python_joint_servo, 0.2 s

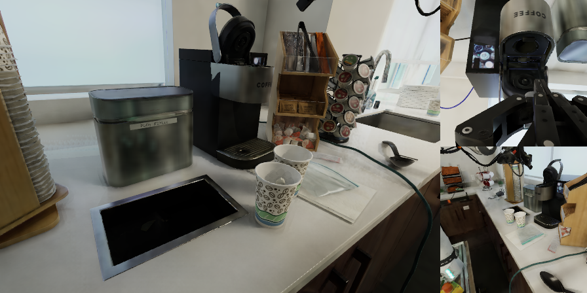R joints 7 -24 -2 -131 5 154 -9, 594 44 423, 71 11 -70, -14 99 1, 0. Camera 257 490 321, 73 -54 -41, -57 -82 5
arm.servo_j([0.114, -0.427, -0.039, -2.290, 0.095, 2.686, -0.156])
arm.gripper.move(0.000)

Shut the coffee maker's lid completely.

arm.servo_j([0.097, -0.374, -0.019, -2.234, 0.075, 2.725, -0.126])
